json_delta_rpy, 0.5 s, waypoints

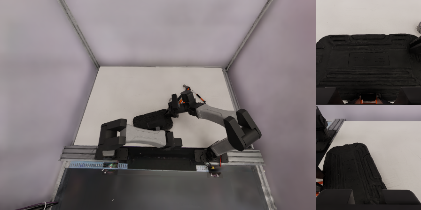R 240 -27 75, -1 90 -43, 100 1 -1, 10. L 120 33 47, 72 26 -65, 32 -95 -3, 31. Camera -123 14 843, 49 1 -87, 2 -100 0

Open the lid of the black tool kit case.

{"right": {"position": {"x": -10.5, "y": -11.4, "z": -25.3}, "rotation": {"roll": -4.1, "pitch": 3.9, "yaw": -1.2}}, "left": {"position": {"x": 5.7, "y": 4.8, "z": 7.0}, "rotation": {"roll": 0.6, "pitch": -1.1, "yaw": -0.1}, "grip": 0.21}}
